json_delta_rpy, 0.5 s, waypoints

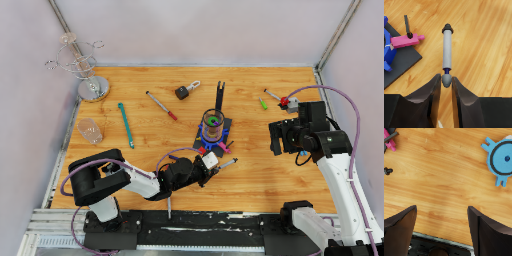R 219 -268 203, 56 16 -82, 27 -96 0, 66. L 180 -56 72, 46 -83 -30, -88 -48 -2, 11. Camera -163 7 962, 50 3 -86, 2 -100 -2

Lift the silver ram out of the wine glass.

{"right": {"position": {"x": 0.0, "y": 0.0, "z": -0.1}}, "left": {"position": {"x": -8.8, "y": -36.2, "z": -27.0}, "rotation": {"roll": -1.4, "pitch": 0.4, "yaw": -1.1}, "grip": 0.00}}
